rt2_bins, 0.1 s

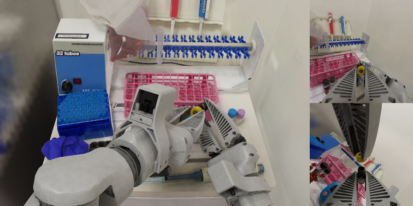R 649 -82 120, 94 30 16, 11 -72 69, 23. L 594 -47 163, 71 -53 -46, -52 -84 16, 21. Camera 230 53 612, 66 -4 -75, -4 -100 2

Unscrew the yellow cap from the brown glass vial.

0 126 125 123 138 142 128 214 124 135 129 121 115 120 218
